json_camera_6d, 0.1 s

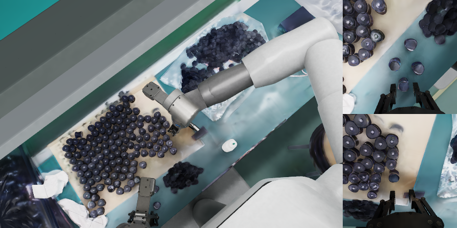R 28 40 1004, 1 22 98, 66 -74 16, 26. L -80 306 966, 2 3 100, 99 12 -2, 32. Camera 1054, 0 -22 -98
{"right": {"position": [0.028, 0.040, 1.004], "rotation": [-0.751, -0.642, 0.154, 0.660, -0.735, 0.156], "gripper": 0.026}, "left": {"position": [-0.080, 0.306, 0.966], "rotation": [0.124, -0.992, 0.026, 0.992, 0.124, -0.021], "gripper": 0.032}}

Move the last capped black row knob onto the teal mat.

{"right": {"position": [0.050, 0.016, 0.997], "rotation": [-0.751, -0.644, 0.144, 0.660, -0.735, 0.156], "gripper": 0.026}, "left": {"position": [-0.067, 0.270, 0.965], "rotation": [0.014, -1.000, 0.016, 1.000, 0.014, 0.002], "gripper": 0.032}}
